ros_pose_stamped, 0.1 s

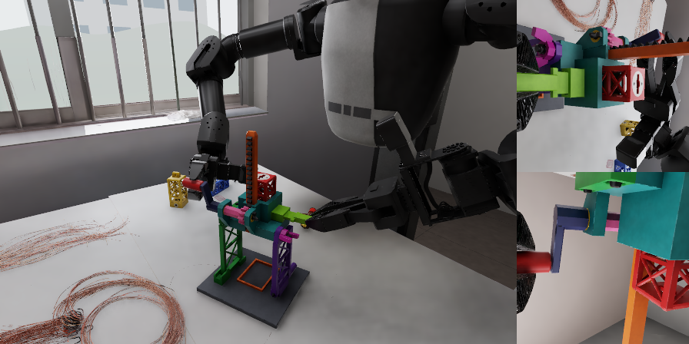R 487 -63 236, 59 78 22, -24 -9 97, 21. L 327 107 182, 34 -80 -49, -92 -39 0, 18. Camera 712 435 479, -57 -73 -38, -79 61 1
right_pose: {position: {x: 0.4873, y: -0.0628, z: 0.2360}, orientation: {x: 0.155, y: 0.606, z: 0.721, w: 0.299}}
right_gripper: {position: 0.0208}
left_pose: {position: {x: 0.3273, y: 0.1073, z: 0.1825}, orientation: {x: 0.720, y: -0.478, z: 0.418, w: 0.279}}
left_gripper: {position: 0.0178}

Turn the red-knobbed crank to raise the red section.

right_pose: {position: {x: 0.4873, y: -0.0627, z: 0.2360}, orientation: {x: 0.156, y: 0.606, z: 0.720, w: 0.299}}
right_gripper: {position: 0.0062}
left_pose: {position: {x: 0.3307, y: 0.1001, z: 0.1864}, orientation: {x: 0.717, y: -0.477, z: 0.423, w: 0.281}}
left_gripper: {position: 0.0025}
